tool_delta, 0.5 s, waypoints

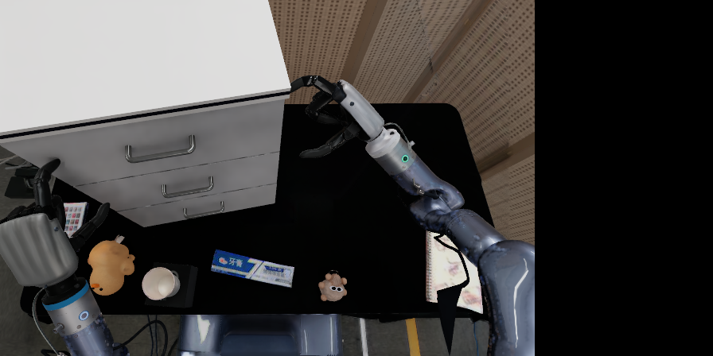R 51 397 252, -89 -6 -45, -33 -62 72, 94, tips -12 80 135, -17 158 142, -21 85 84, -35 80 71, -51 87 61. L -296 437 158, 18 36 92, -36 -84 40, 91, tips -18 82 134, -12 158 137, 6 84 83, 22 84 71, 39 90 64. Camera 886, 0 93 38, 100 -1 0

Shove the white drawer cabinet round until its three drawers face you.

R504494522506504499501t500500500i500501500 L516504500500502499504t500501500i500499500
